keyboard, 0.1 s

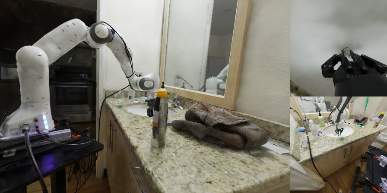R 63 338 993, 0 99 -11, -38 10 92, 31. Camera 242, 1 15 99, 100 -5 0

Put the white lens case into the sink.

> f2 x27
